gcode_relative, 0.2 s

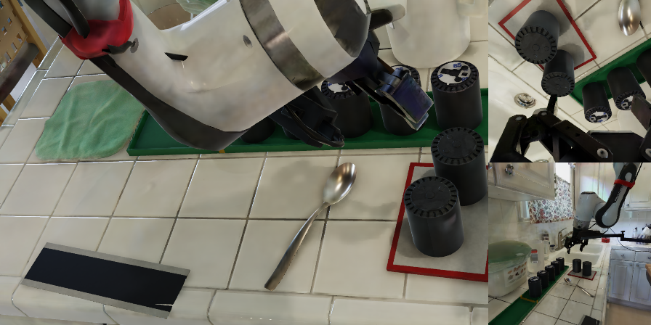R 549 -53 163, 27 -21 -94, 62 78 1, 88. Camera 0 -202 708, 60 39 -70, 24 -92 -31

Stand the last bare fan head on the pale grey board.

G91 G1 X-0.3 Y-0.1 Z0.1 A0.0 B0.0 C0.0 S87.8
